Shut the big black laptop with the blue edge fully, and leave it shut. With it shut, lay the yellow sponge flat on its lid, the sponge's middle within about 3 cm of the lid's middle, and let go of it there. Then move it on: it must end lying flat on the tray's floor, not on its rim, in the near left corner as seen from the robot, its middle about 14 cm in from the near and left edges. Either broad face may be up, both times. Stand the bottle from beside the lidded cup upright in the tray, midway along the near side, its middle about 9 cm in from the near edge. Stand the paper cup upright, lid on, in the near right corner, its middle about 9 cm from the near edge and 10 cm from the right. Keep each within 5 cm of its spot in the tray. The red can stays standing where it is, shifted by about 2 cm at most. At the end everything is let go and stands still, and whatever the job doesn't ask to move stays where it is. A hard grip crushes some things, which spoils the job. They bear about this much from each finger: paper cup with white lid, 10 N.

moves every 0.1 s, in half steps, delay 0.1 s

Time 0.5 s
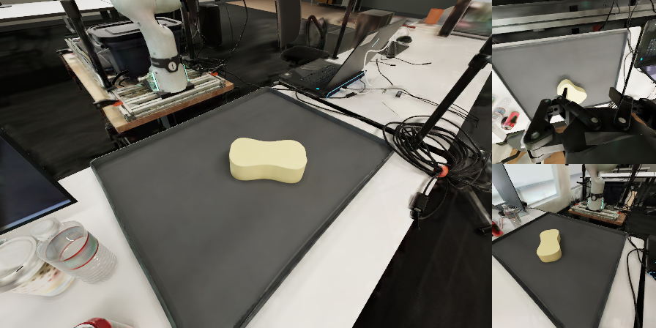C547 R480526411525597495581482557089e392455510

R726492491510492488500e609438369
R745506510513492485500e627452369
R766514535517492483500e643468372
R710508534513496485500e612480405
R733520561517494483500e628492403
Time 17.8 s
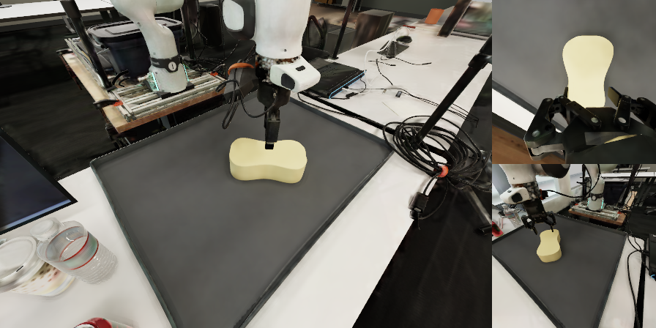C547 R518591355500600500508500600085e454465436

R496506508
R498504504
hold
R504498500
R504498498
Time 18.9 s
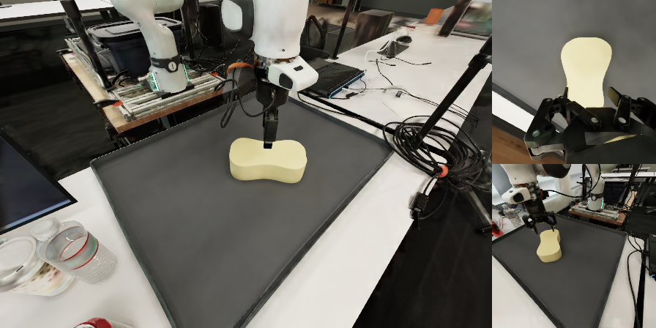C547 R517591356499600500508500600085e453465436

hold
R504518502
R506534502
R508560502
R510582500
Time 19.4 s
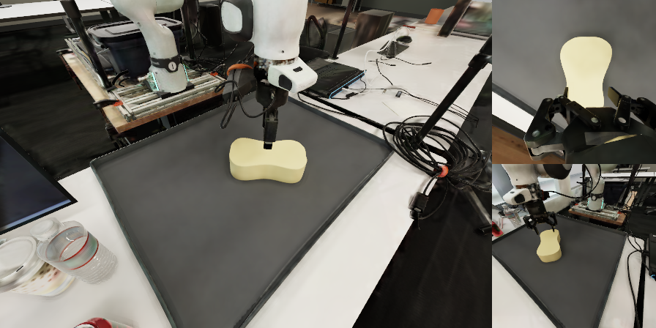C547 R517592356500600500509500600085e454466436

R510594498
R510598496
R508596494
R508592492
R510578490
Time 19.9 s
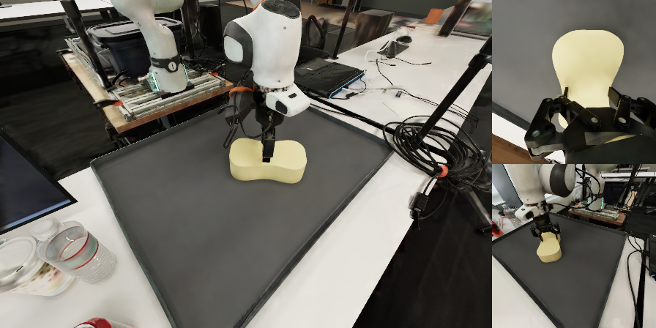C547 R518607358500600500508500600085e457471432

R510570490
R510552490502498500460
R510542490502498500460
R508534488502498500460
R506532488502500500460
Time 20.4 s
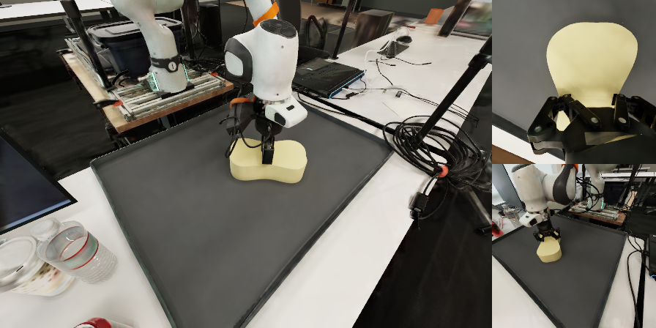C547 R518613357500600499508501600069e459474430

R506536496502498502460
R506538500504498502460
R506538500504498502460
R506538500504498502460
R506538500
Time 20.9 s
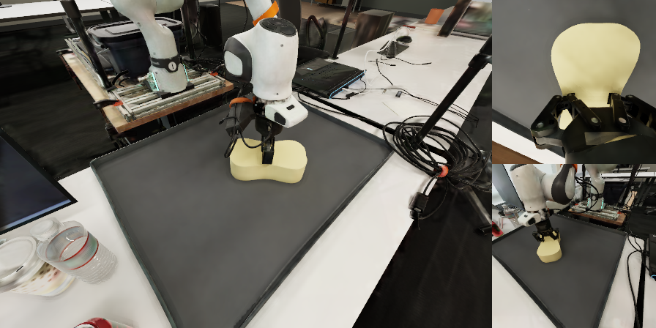C547 R518612356501600499509501600060e459474430

R506538500
R506538500
R506538500
R506506500
R506472500
R506440500
R506414500
R504398502
R502390504
R498420506
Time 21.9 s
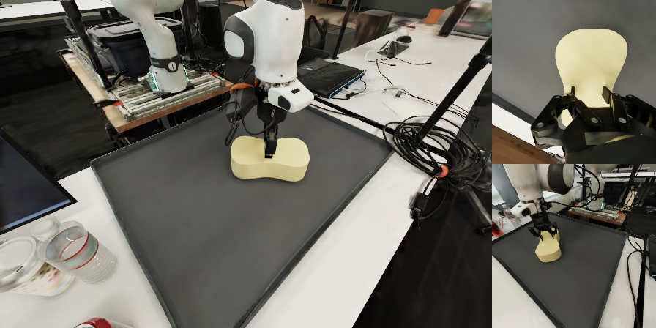C547 R519601356501600499508501600060e456470433

R496450506
R494480508
R494498508
R494504508
R494502506
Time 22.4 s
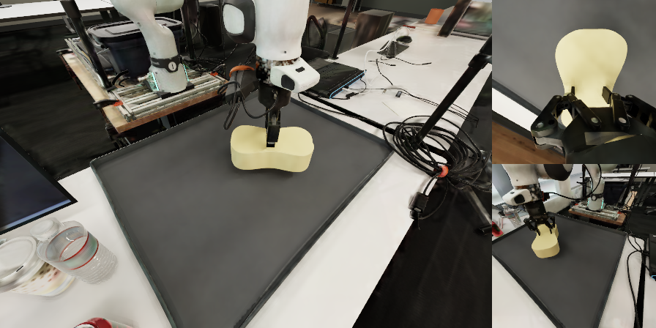C547 R519592356501600499508501600060e454465436

R498502504
hold
hold
R504498496
R504498496
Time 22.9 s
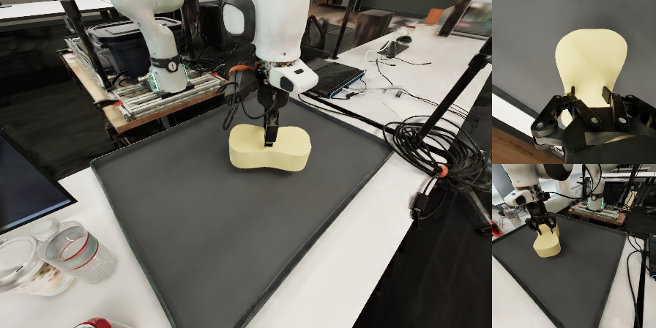C547 R518593357500600500508500600060e454465436

R504500496
R504502496
R502502498
R502504498
R502504500
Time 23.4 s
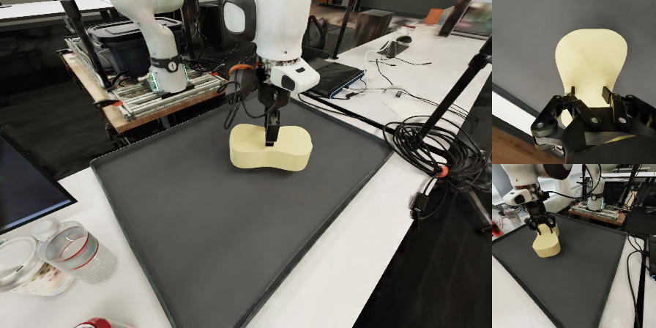C547 R519592356500600500508500600060e454466436

hold
hold
hold
hold
hold
R509482516
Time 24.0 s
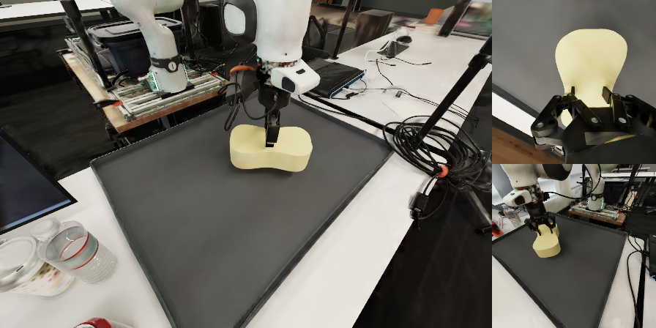C547 R519592356500600501508499600060e454466436

R517464533
R531442563
R540422590
R542428604
R537444613
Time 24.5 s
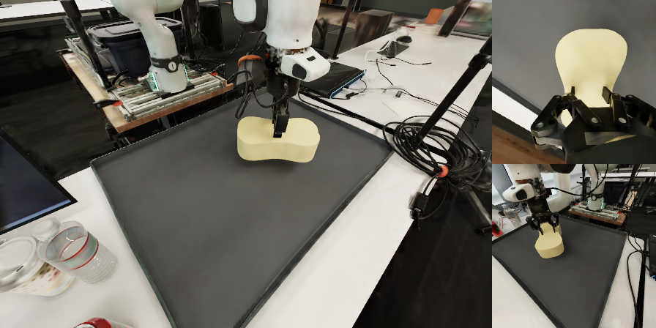C547 R525587363500600501506499600060e455464439

R524464605
R518480601498506502490
R516490597498506502490
R518492591496506502490
R520492591496504502490
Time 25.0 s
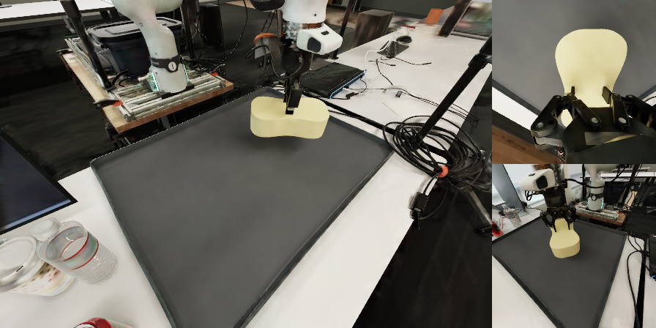C547 R535582381500600502506498600060e454459447

R524492591494504500490
R523492585494504500490
R523492585492504500490
R525492583492504500490
R525492579492504498490
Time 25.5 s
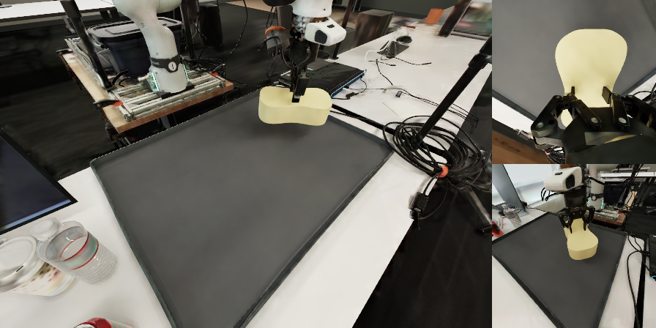C547 R542582397499600504506496600060e455458452

R525492581492504498490
R525492581490504498490
R525492579490504498490
R527492579492504498490
R529494581492504498490
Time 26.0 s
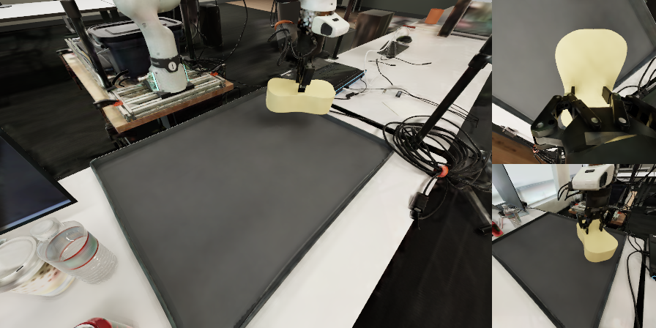C547 R550582414499600504506496600060e457457457

R527494575492504498490
R529494577492504498490
R531494577492504498490
R533494575492504498490
R537496575492504498490
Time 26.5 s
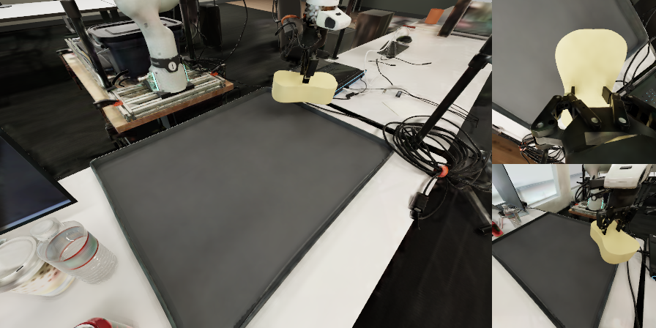C547 R557581430499600504507496600060e459457461

R539496574492504498490
R541498570492502498490
R545500570494502498490
R547502572494504498490
R545504570494504498490
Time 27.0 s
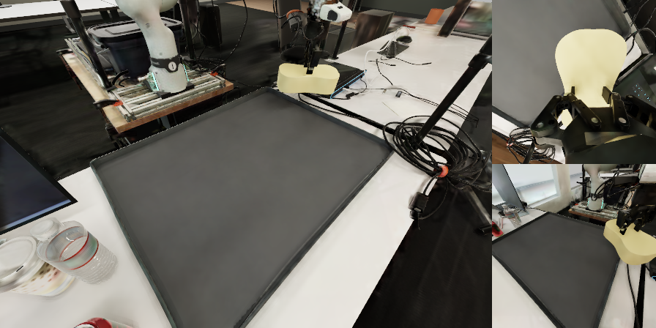C547 R564580446500600503506497600060e462457465

R545504572494504500490
R547504574494504500490
R545504570494504500490
R545502572494504502490
R545502572494504502490
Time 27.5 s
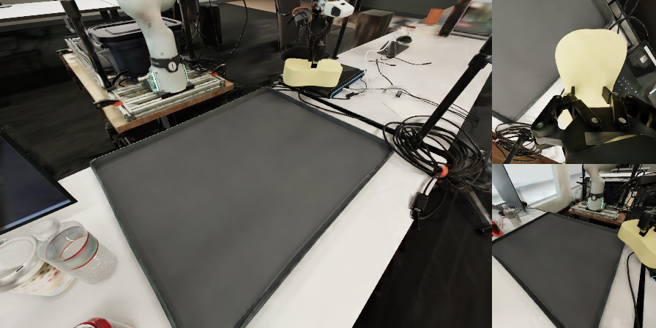C547 R573580462501600503506497600060e466460468

R545502570494504502490
R547502572494504502490
R549504574494504502490
R549504572494504500490
R549504572494504500490
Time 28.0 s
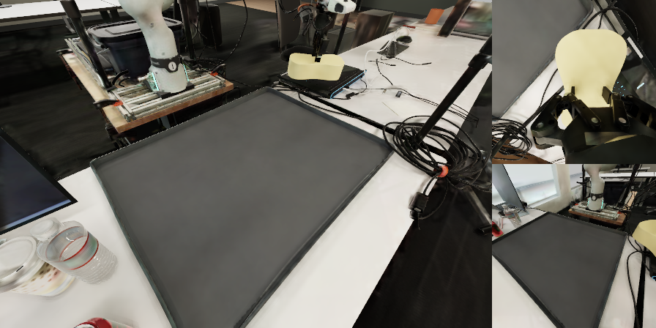C547 R581580477500600503506497600060e472464472

R549504572494504500490
R549502570494504500490
R551502572494504500490
R551502574494504500490
R551504572494504500490
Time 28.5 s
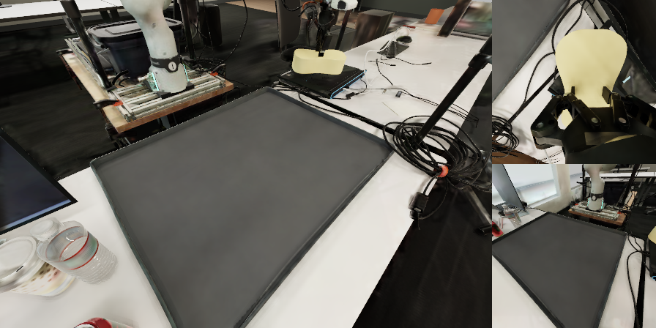C547 R588580493500600503506497600060e478469476

R553506572494504500490
R553508574494506500490
R553510570494506500490
R553522568494506500490
R553536566494504500490
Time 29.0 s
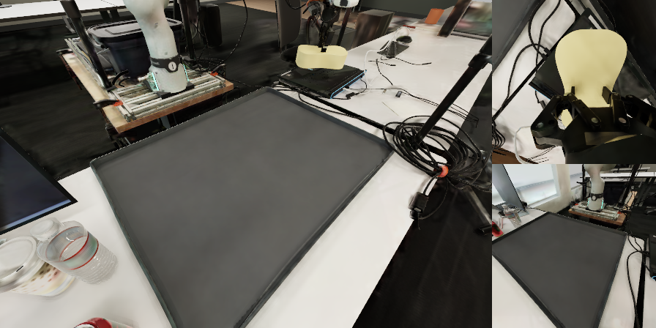C547 R596581509500600503506497600060e484477482

R552544560494504500490
R548560552494506500490
R546572544494506498490
R544576536492506498490
R535568519492506498490
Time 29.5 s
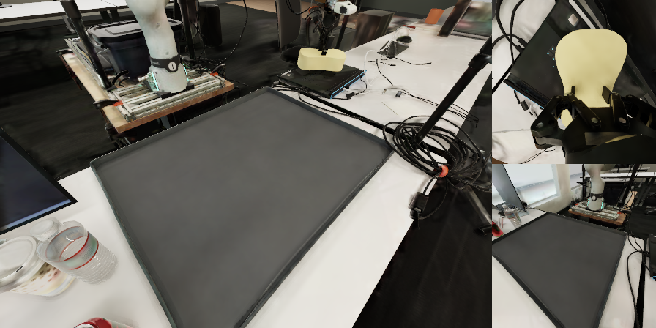C547 R602590522499600503506497600060e491489488

R526556503492506498490
R520536491492506498490
R515522485492506496490
R511510484492506496528
R509506484492504496528
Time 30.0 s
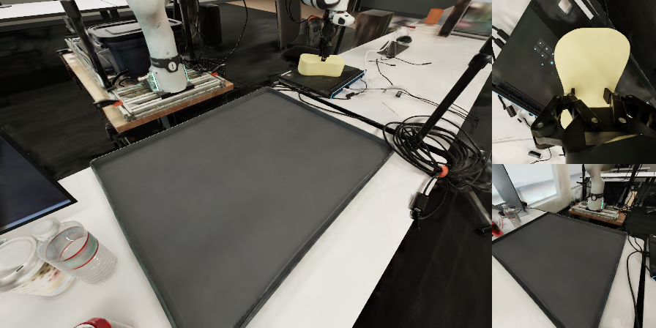C547 R605599525498600504506497600060e495498490

R507506486492504496528
R505508484492504498521
R505510484492504498513
R503510482492504498500
R503508484492504498500
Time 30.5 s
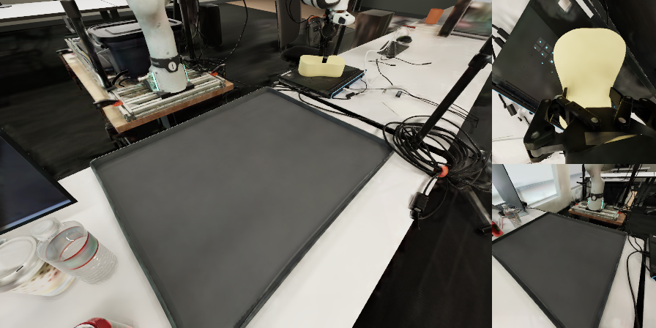C547 R606598525499600503506497600088e495498491

R502506490494504498500
R502502496
hold
hold
hold
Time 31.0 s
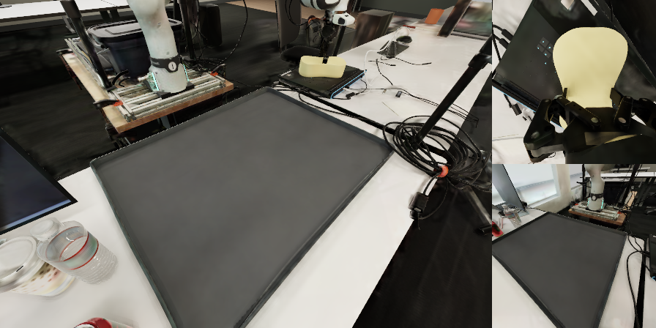C547 R606599523500600499508501600088e495499491

hold
R500470500
R500440500
R500412500
R494390500
R488410502
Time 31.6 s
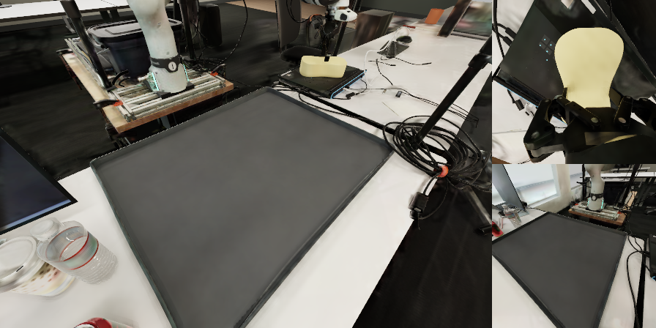C547 R608594523501600499509501600088e495497491

R484438505
R482466507502498504500
R480484507504498506500
R480490507504498506500
R484488507504498504500
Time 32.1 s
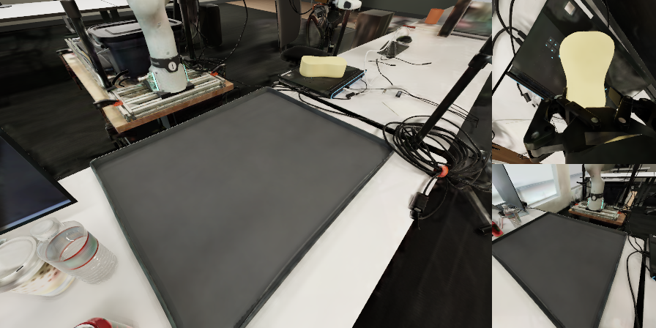C547 R608586522501600498509502600088e493494491

R486488509
R488490506
R490494504
R494498500
hold
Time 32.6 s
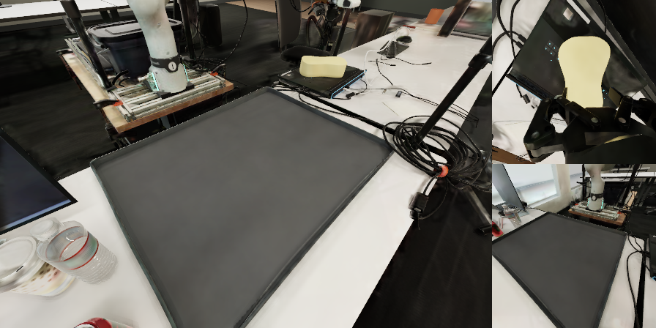C547 R606584524500600500508500600088e493493491

hold
R502502498
R504502498
R504500500
R504500502
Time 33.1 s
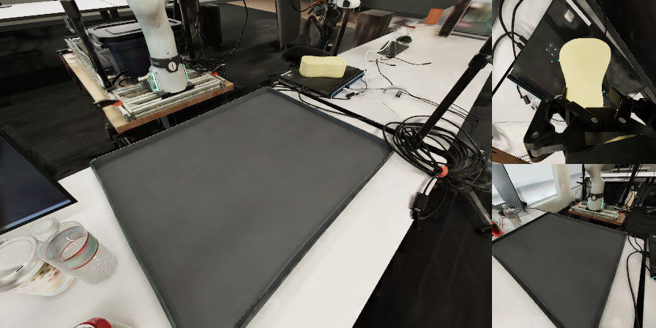C547 R606584523500600500508500600088e492492490

R504500502
R504500502
R504500502
R504500500
R504500500
R504500500
R504500500
R504500500
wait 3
R504516498
R506532498
R510558496
R514582495500498500500
R514594493
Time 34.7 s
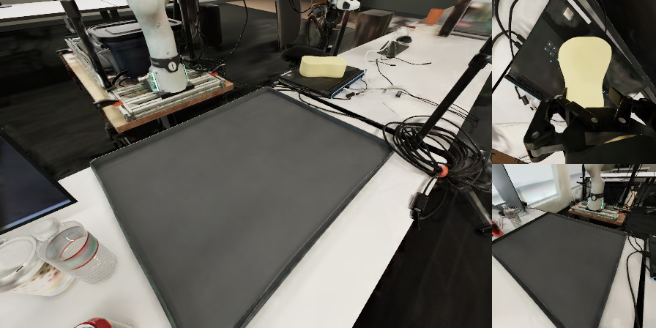C547 R606587523500600501508499600088e493493490

R514596493
R514590495
R514586495
R514572497
R514566497
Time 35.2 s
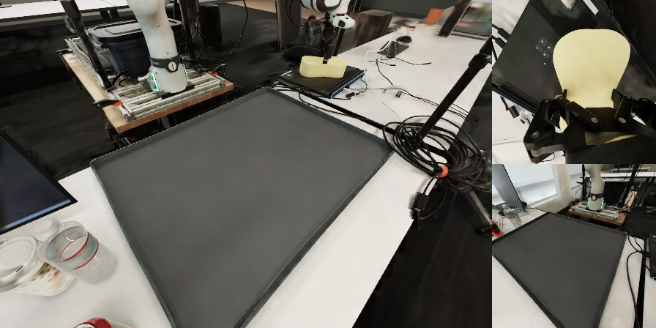C547 R606602523499600502508498600088e496500490

R514554497496498498460
R512544498496498498460
R512538498496498498460
R510536504496498498460
R508536506496498498460
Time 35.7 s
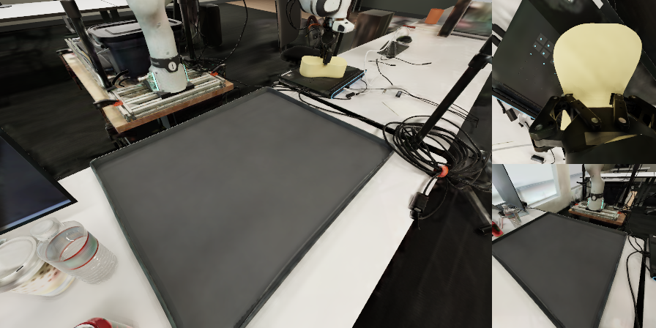C547 R607605522500600502508498600064e496502490

R506538500496498500460
R506538500496498500460
R506538500496498500460
R506538500
R504538500
R504538500
R504538500
R504506500
R504474500
R502442500
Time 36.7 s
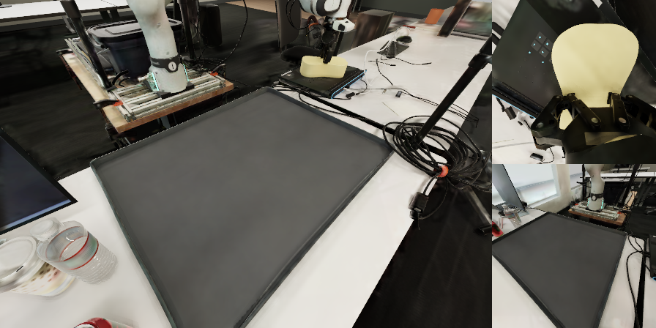C547 R607604522500600502507498600060e496501490

R500418500
R496402500
R492394502
R488422502
R488454504
